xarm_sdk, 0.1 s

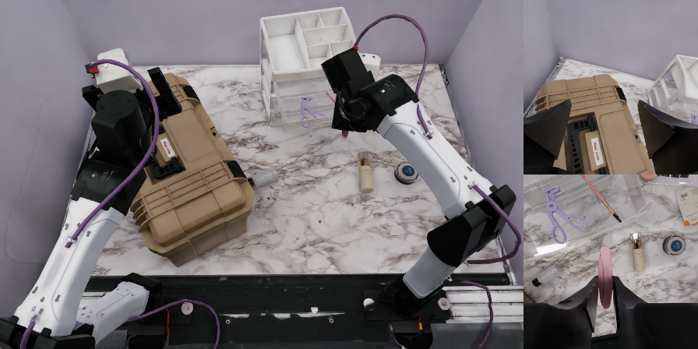R 359 -160 252, 63 -14 -76, -18 -98 3, 17. L 343 264 384, 98 16 -8, 17 -97 18, 87. Camera -165 41 952, 49 -1 -87, -2 -100 0
right.set_servo_cartesian([359.5, -160.5, 251.9, 177.5, -40.1, -8.9])
right.set_gripper_position(166)
left.set_servo_cartesian([343.4, 264.0, 384.3, 114.3, -78.3, 75.2])
left.set_gripper_position(850)

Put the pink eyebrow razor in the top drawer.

right.set_servo_cartesian([405.0, -161.7, 255.5, 178.4, -40.9, -4.9])
right.set_gripper_position(0)
left.set_servo_cartesian([343.4, 264.2, 384.4, 114.1, -78.3, 75.3])
